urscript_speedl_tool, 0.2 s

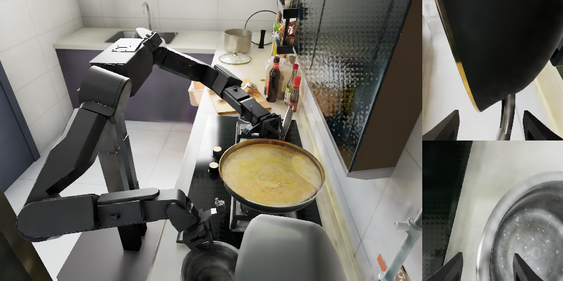R 3 698 499, 58 79 -19, 4 -27 -96, 44. L 247 578 848, 43 13 -89, 6 98 17, 55. Camera 741, 0 56 83, 100 0 0

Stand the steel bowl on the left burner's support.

speedl(in_tool([0.000, 0.000, 0.000, 0.00, 0.00, 0.00]), a=5) # right
rq_move(144) # right
speedl(in_tool([0.007, -0.003, 0.004, 0.00, 0.00, 0.00]), a=5) # left
rq_move(114) # left
